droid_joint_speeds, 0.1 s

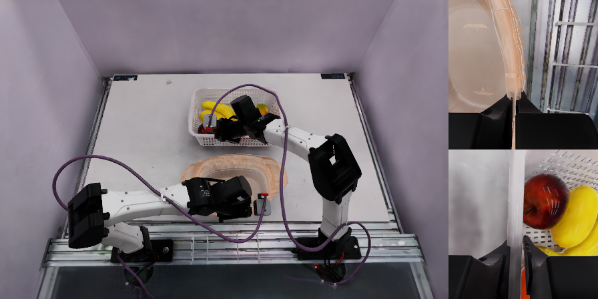R joints 37 111 82 -17 -28 -48, 371 44 111, 21 74 -64, 95 -1 30, 11. L joints -74 81 57 -36 1 17, 98 -1 105, 13 -48 -87, -99 -2 -14, 4. Camera -172 19 959, 50 1 -86, -1 -100 -2

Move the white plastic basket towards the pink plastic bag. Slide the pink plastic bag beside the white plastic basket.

[0.00, 0.00, -0.03, 0.01, 0.00, 0.01, 0.67, -0.01, 0.02, 0.02, -0.01, -0.03, -0.03, 0.59]
